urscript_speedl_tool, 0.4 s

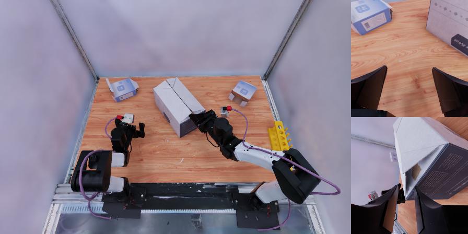R 72 770 482, -44 19 88, 42 91 1, 31. L -235 869 507, 16 20 97, 98 4 -17, 87. Camera 953, -2 85 53, 100 2 0

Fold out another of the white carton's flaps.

speedl(in_tool([-0.001, 0.001, -0.001, 0.00, 0.01, 0.02]), a=5) # right
rq_move(164) # right
speedl(in_tool([0.000, 0.000, 0.000, 0.00, 0.00, 0.00]), a=5) # left
rq_move(0) # left
